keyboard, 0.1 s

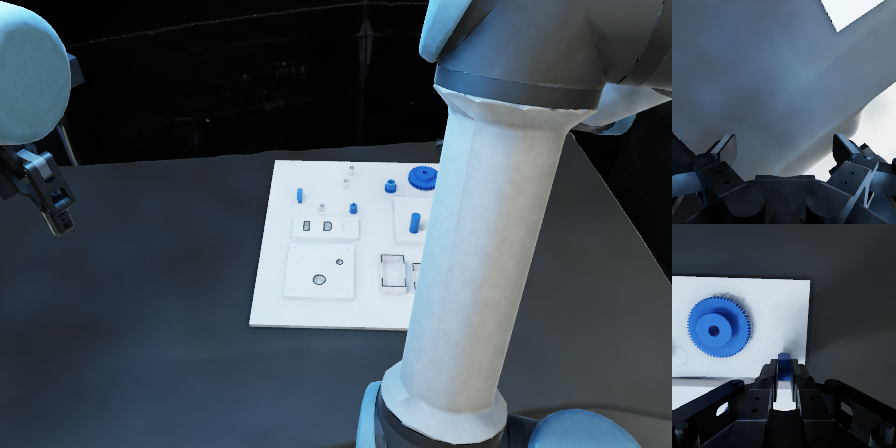R 238 673 747, 0 100 -1, 100 0 0, 11. L -316 412 406, -2 100 0, 82 1 -57, 85. Camera 723, 0 73 68, 100 0 0

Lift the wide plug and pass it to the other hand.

R> r1 x11
